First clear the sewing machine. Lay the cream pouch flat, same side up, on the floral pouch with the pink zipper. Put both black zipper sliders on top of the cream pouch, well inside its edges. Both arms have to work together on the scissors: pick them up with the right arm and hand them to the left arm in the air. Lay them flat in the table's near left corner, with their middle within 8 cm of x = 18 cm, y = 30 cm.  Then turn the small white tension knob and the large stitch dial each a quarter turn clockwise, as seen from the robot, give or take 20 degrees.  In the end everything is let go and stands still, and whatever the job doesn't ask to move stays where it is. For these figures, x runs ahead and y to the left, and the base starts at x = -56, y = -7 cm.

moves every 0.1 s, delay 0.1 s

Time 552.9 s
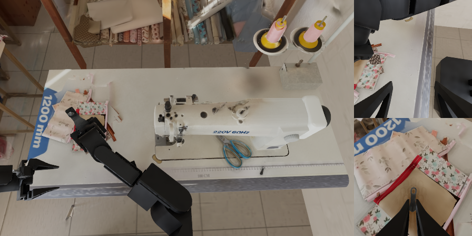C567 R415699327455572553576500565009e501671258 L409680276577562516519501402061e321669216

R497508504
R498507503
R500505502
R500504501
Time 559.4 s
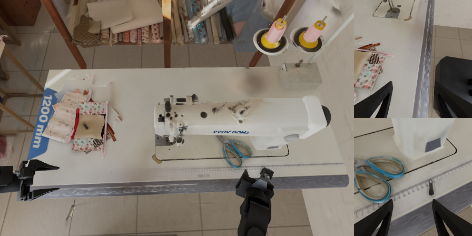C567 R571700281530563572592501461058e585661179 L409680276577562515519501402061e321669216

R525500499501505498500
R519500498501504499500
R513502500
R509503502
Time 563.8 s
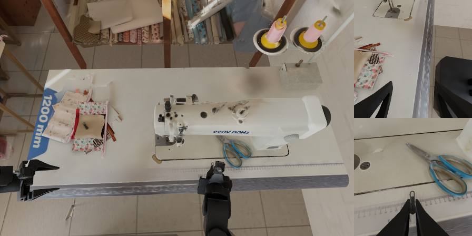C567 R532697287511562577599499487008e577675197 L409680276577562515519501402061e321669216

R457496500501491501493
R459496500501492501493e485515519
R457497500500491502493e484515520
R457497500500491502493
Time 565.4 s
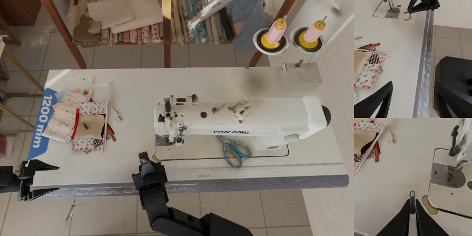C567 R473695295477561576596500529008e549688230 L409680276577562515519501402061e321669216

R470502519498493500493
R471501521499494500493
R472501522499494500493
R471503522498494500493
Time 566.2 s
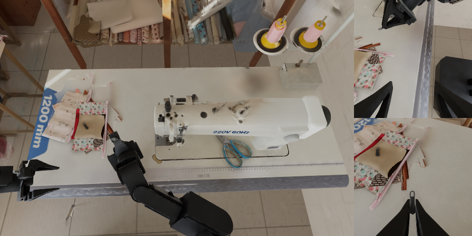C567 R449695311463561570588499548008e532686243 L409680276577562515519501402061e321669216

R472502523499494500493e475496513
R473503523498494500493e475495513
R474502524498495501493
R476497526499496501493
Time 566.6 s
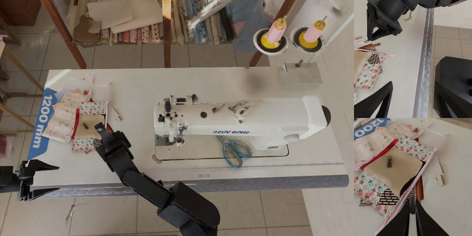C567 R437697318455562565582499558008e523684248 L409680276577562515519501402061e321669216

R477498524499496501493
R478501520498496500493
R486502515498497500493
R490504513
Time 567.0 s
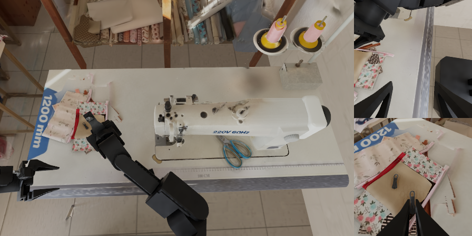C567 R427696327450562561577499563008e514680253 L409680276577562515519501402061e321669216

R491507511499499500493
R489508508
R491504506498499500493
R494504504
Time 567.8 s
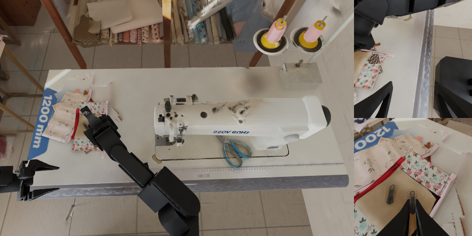C567 R423700332449562560576500565008e508677255 L409680276577562515519501402061e321669216

R496504501
R498502500
R498500499
R497499498
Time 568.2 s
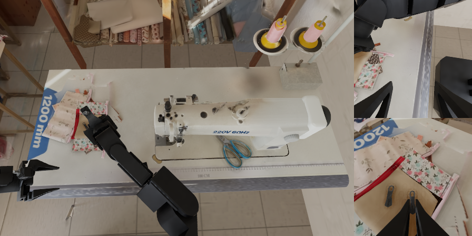C567 R422702333450562560576500565008e507677255 L409680276577562515519501402061e321669216

R497500498
R497500498
R498499499
R498499499
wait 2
R500499500500500500540
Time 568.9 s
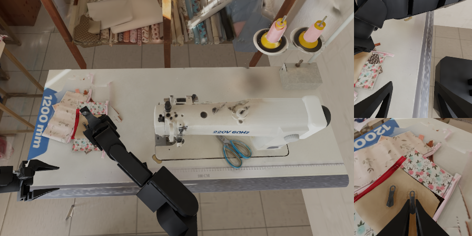C567 R422702333449562559576500565008e507677255 L409680276577562515519501402061e321669216

R500499500500500500540
R504487496501500500540
R509476492500500500537
R516476484502498501524
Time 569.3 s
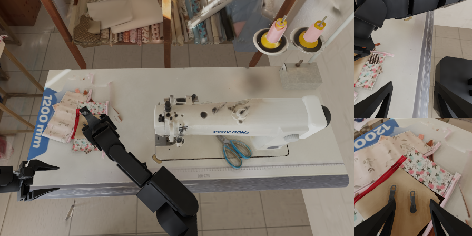C567 R422700331450563559576501565057e508677255 L409680276577562515519501402061e321669216

R529484483503500501510
R535494480
R532501475
R528500473
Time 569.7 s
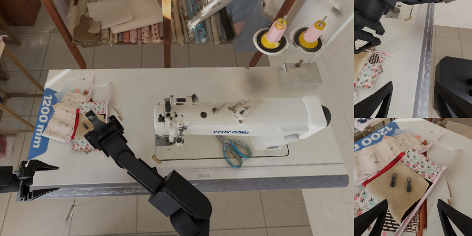C567 R431695325450562560576499565073e518678252 L409680276577562516519501402061e321669215

R529496475
R530496476
R531498475e530514478
R531499475e529514476
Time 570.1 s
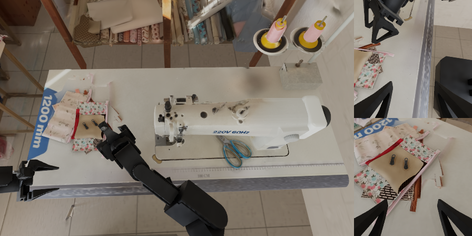C567 R442695316449562559576499566073e530682246 L409680276577562516519501402061e321669215

R530498475
R532496476
R532496476
R531498475
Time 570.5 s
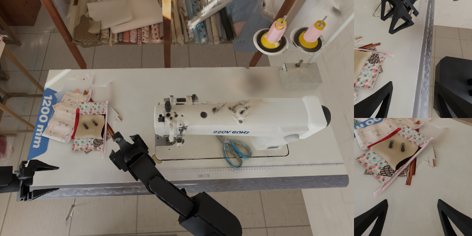C567 R453695307449562559576500566073e541686238 L409680276577562516519501402061e321669215

R531499475
R533498477
R533498478
R534498480
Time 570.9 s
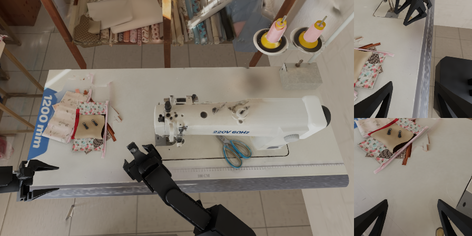C567 R465696299449563559576500565073e553685228 L409680276577562516519501402061e321669215

R535498481
R537498485e526496468
R538499488e524495468
R538500491
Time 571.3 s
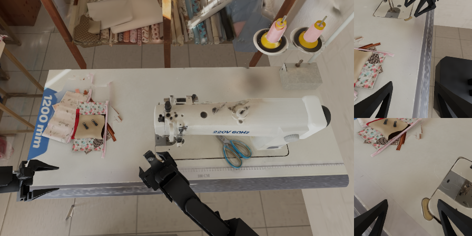C567 R478696292448562559575500566073e563683217 L409680276577562516519501402061e321669215

R540500493
R542500497
R542502500500503499500
R545504504499504499500
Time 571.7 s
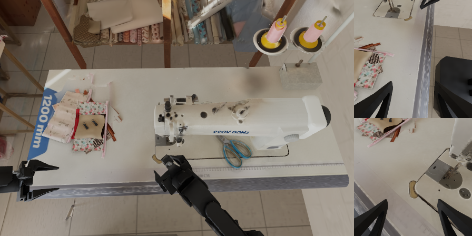C567 R491695290447561558574500567073e571678207 L409680276577562516519501402061e321669215

R545505505499503499500
R546504507500504499500
R546504506499504499500
R545505505499503499500
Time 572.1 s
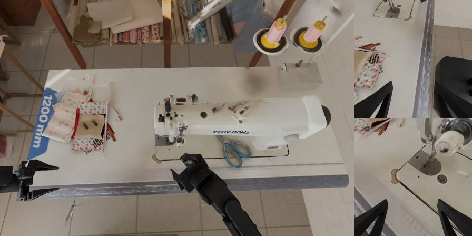C567 R505696291447561559575501567073e577672200 L409680276577562516519501402061e321669215

R546504507499503499500e508490485
R546505506499503498500e506492486
R546503507500504499500
R547503505499504499500
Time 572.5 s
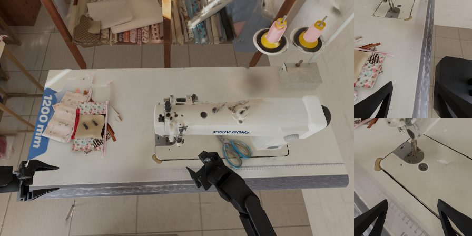C567 R519697293447561558574501567073e580668196 L409680276577562516519501402061e321669215

R547503505499504499500
R547503506499504499500
R546502506499503499500
R547501507500504499500
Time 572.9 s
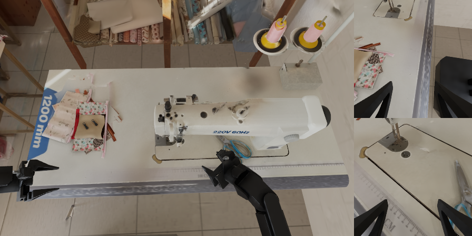C567 R534699294447563557574501567073e581665193 L409680276577562516519501402061e321669215

R547497508501504499500
R548498507500504499500
R546498507501504499500
R534499505500504499500
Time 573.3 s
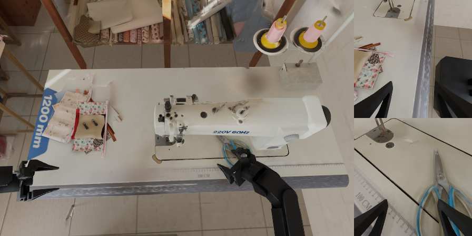C567 R548700296447562558575502567073e582663194 L409680276577562516519501402061e321669215

R528502505500503498500
R523501506
R525503507500503499500
R517503506
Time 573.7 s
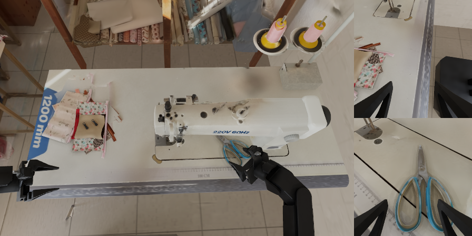C567 R557699298448562559576501565073e582662195 L409680276577562516519501402061e321669215

R508505505
R502505506
R498506506
R498507506
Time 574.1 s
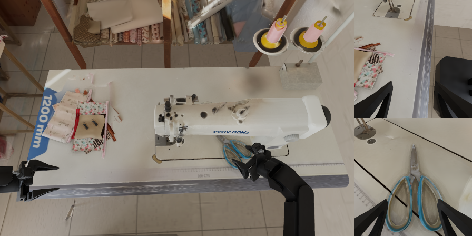C567 R559700300449561560577501564073e581663198 L409680276577562516519501402061e321669215

R499506505
R499505505
R500505504
R501504502
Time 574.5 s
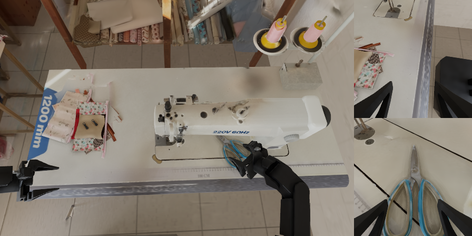C567 R558702302448561560576501564073e580665200 L409680276577562516519501402061e321669215

R503503501
R503501500
R503501500
R502502499
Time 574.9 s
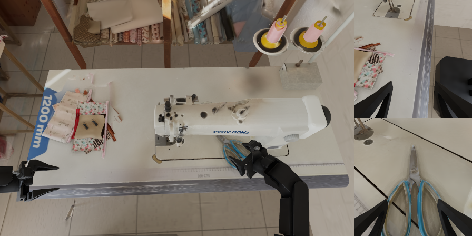C567 R558702303449561560577501564073e579665200 L409680276577562516519501402061e321669215

R502502500
R502501499
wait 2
R500506502500500500492
R499512504500499500492
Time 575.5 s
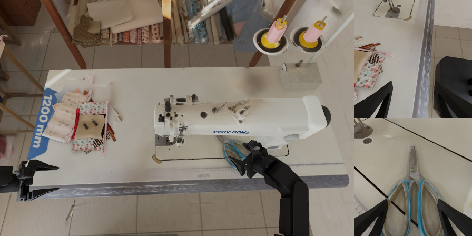C567 R558703303449562560577500564071e579665200 L409680276577562516519501402061e321669215

R498512503499500501485
R498509502499500501485
R500503500500500500485
R501503501500501500485
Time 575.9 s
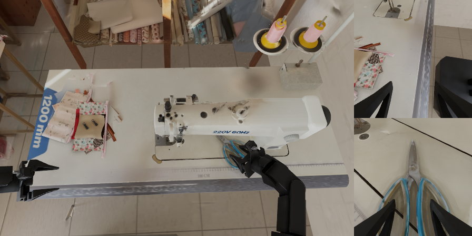C567 R558706304449562560576501565049e578667202 L409680276577562516519501402061e321669215

R498501500500500500485
R498501499500500500485
R504491492500498500485
R511482484500497500485
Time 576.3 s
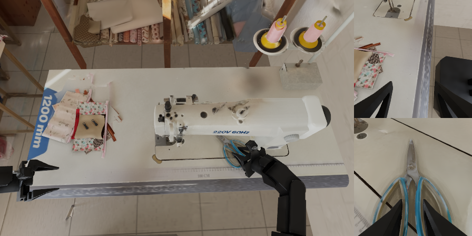C567 R558706304449562560576500565029e579666201 L409680276577562516519501402061e321669215

R521480477500496500485
R527483472501493499492
R527487473500493501492
R527486475500494501492
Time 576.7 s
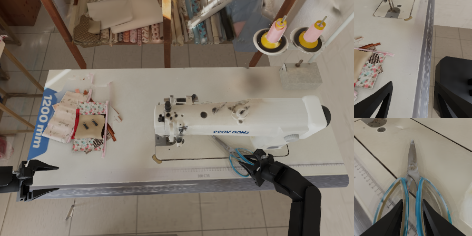C567 R563702293442563552568501574028e581662198 L409680276577562516519501402061e321669215

R509485478501493500490
R492485480501492500490
R471489487501491501490
R462496492500492500490
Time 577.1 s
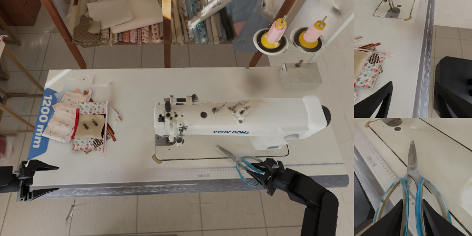C567 R565697286437562547560500580028e583658195 L409680276577562516519501402061e321669215

R458498494500492500490
R458495495501493500490
R460494495501494501490
R459494493500493501490
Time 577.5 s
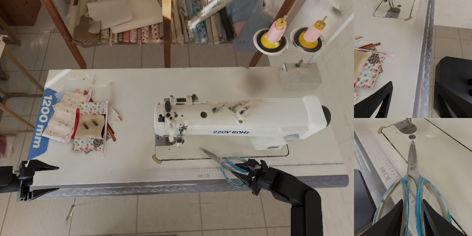C567 R548696285433562542554500584028e583658194 L409680276577562516519501402061e321669215

R459496494500493500490
R457496495500492501490
R457495495500492501490
R455496496501493502490
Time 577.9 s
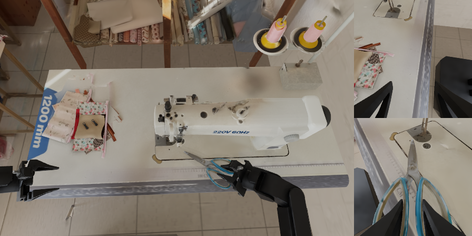C567 R537696284432564537549501587028e582659194 L409680276577562516519501402061e321669215

R454491497502493502490
R456491496501493502490
R455491497501492502490
R456492497501492502490
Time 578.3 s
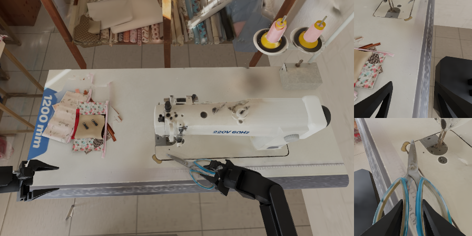C567 R522696283430563533543501590028e581662198 L409680276577562516519501402061e321669216

R456491497501493502490 L511501502500503501500
R457491496501493502490 L523502505500507503500
R456491495501493502490 L535501508500510503500
R457491496501493502490 L536500512500509503500
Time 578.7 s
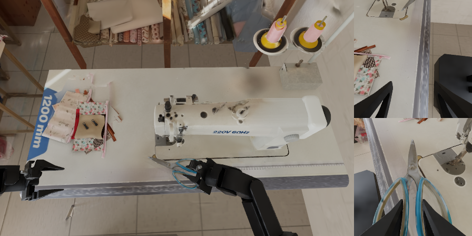C567 R507695283428563528536501593028e577666205 L414681276576565510513501401061e324670220

R457491495501493502490 L533502512500508504500
R457491496501493502490 L533502512500508504500
R457492494501493502490 L534502512500508504500
R458492495501493502490 L534502512500508504500
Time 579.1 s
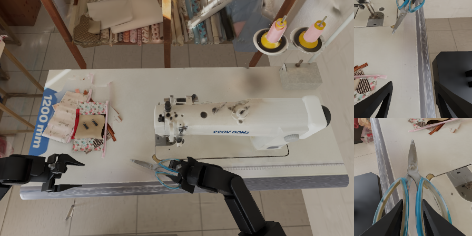C567 R492694283426563523530501595028e573670212 L428682279573568500499502400061e336670234

R459493495501493501490 L533503512500508505500e530482531
R459492497501494501490 L533503513500508505500e531477530
R463492495501494502490 L529506513500507505500
R470493495501494501490e484511515 L528509510500505503500
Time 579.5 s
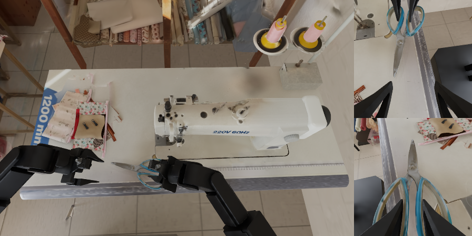C567 R477693282423562517523502597028e566674220 L441684282568573491486502401061e347666245

R484496497501497500490e490507508 L517509507499503503500
R491494499 L511509504e510493507
R499495500 L509510505e506494505
R500495499 L507512504
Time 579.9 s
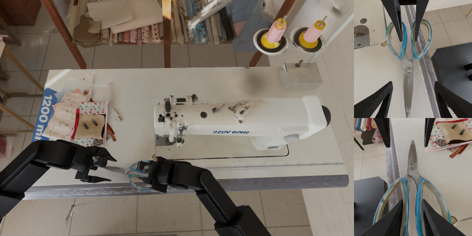C567 R470693281423562513519502598028e562677224 L449688283566574487481500402061e355665250

R500495499 L506507502
R500495499 L506507500
R500495499 L505510500
R501496500 L505512500
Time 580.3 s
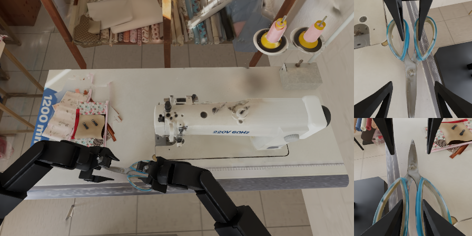C567 R470693281423562513519502598028e562677224 L450690283566574488481502402061e356665250

R501497500 L505511500
L505510500
L505510500
L504508500
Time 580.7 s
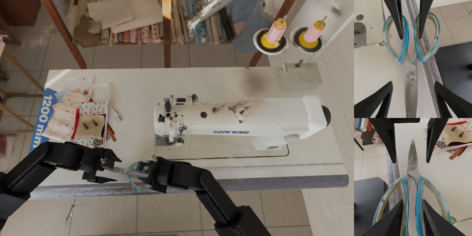C567 R470692281423562514519501598028e562677223 L452693283566574488481501402061e357667250

L502505501
L501504501
L501503501
L501503501
L501503501
L501503501
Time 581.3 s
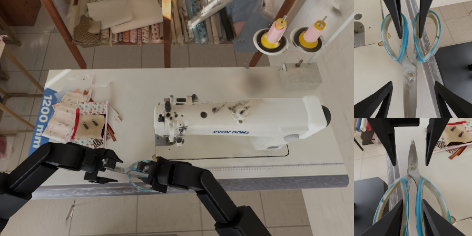C567 R470692281423562514519501598028e563677223 L453694283566574488481501402061e358668250

hold
hold
hold
hold
L500500500500501500460
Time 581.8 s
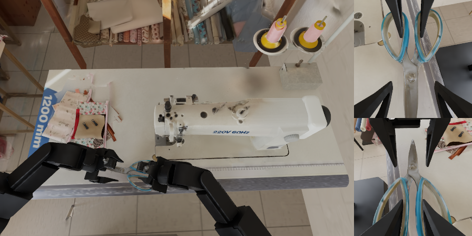C567 R470692281423562514519501598028e563677223 L453695283566574488481501402061e358668250

L500500500500501500460
L500499500500500500460
L500498500501500500473
L500498499501501500481
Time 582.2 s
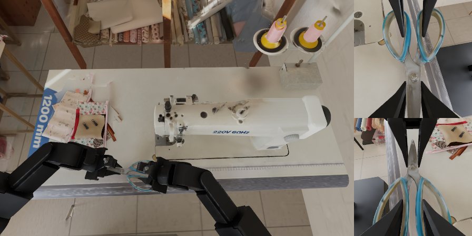C567 R470692280423562514518501598028e563677223 L453695284566574488482500402019e358668250

L500499499501501500481
L500498499501501500481
L500498499
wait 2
R500500501500500500517
R500500501500500500517
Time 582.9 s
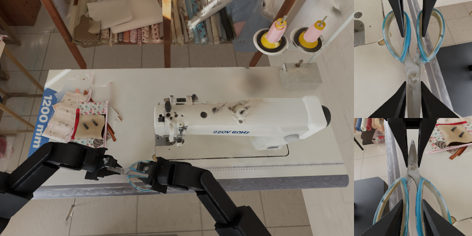C567 R470692280423562514518501598030e563676223 L453695284566575488481501402019e358668250

R505488500502502500513
R510476498504504501500
R514475496510507502500
R513482494513510504500
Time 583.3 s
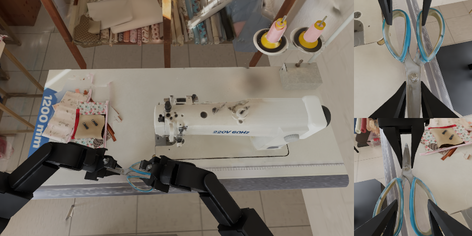C567 R473686282423560522525497597044e565675220 L453695283565575488480501402019e358668250

R513495490513511503500 L489500500500498500490
R511500487511510502500 L478501501
R511496490512511501500 L467501502500497500490
R511495493513511500500 L463502503499495500490
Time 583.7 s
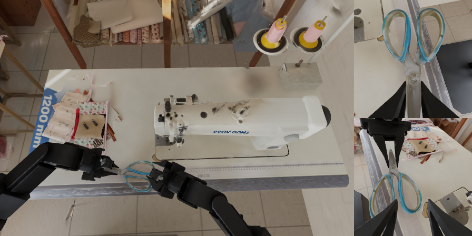C567 R481681283427549548545481587044e571677210 L448696284564576489482502402019e355668249

R509499493512511498500 L464500500499496498490
R509500495511511497500 L465498500499497498490
R507500495511510497500 L465498501499496499490
R509500498511511495500 L465499502500496499490
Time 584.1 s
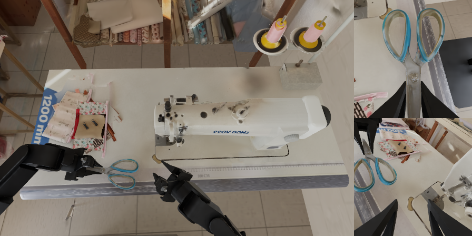C567 R487680284440539570561465571044e573680202 L434697285565576492487501401019e345667243

R508501498510511495500 L465499501500497498490
R507501499510511495500e493518491 L465500501499496498490
R506503499510511496500e491521492 L464499502499495499490
R504503500510511497500 L463500504499495499490
